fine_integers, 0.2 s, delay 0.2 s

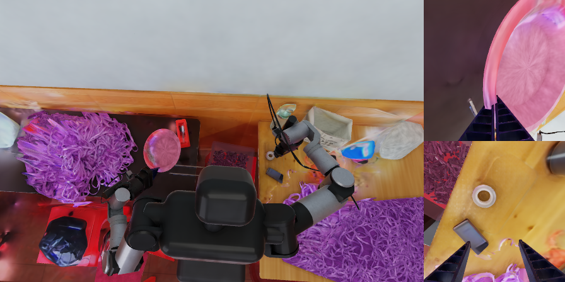R 369 -352 101, -1 0 -100, 53 -85 0, 65. L 257 307 57, 69 -38 -61, 66 -2 75, 4. Camera -1 8 1333, 32 1 -95, 6 -100 1
36900,-35151,10108,-30179,-8640,87,6503,25656,30687,5665,17492,14334,4068,429

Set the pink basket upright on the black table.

36920,-35162,10106,-30188,-8625,63,6616,25461,36858,5966,21807,14064,5402,0
